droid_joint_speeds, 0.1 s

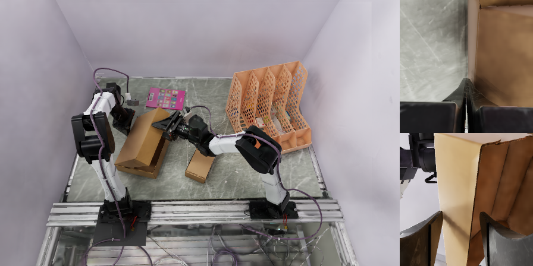R joints 51 120 66 51 -10 85, 315 184 165, 48 87 -7, 3 -9 -99, 52. L joints 8 115 87 -60 10 24, 352 336 54, 7 -19 -98, -28 -95 16, 0. Camera -183 45 949, 51 -5 -86, -2 -100 4

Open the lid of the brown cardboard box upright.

[-0.01, -0.25, -0.07, -0.23, 0.04, 0.00, 0.80, 0.00, -0.01, -0.01, 0.00, 0.00, 0.01, 1.00]
